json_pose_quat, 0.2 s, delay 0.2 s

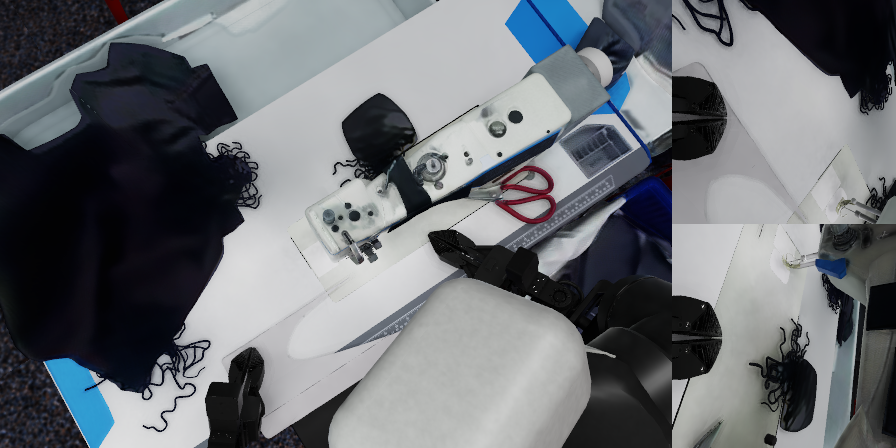R 223 -211 12, 83 31 -46, 35 -94 0, 0. L 229 194 13, 55 -42 -72, -60 -80 0, 0. Camera 197 30 991, 15 -10 -98, -55 -84 0
{"right": {"position": [0.223, -0.211, 0.012], "rotation": [0.092, -0.840, -0.149, -0.513], "gripper": 0.000}, "left": {"position": [0.229, 0.194, 0.013], "rotation": [0.120, 0.881, -0.295, 0.351], "gripper": 0.000}}

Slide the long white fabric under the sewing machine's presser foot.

{"right": {"position": [0.229, -0.209, 0.007], "rotation": [0.091, -0.845, -0.149, -0.506]}, "left": {"position": [0.236, 0.203, 0.008], "rotation": [0.114, 0.885, -0.292, 0.344]}}
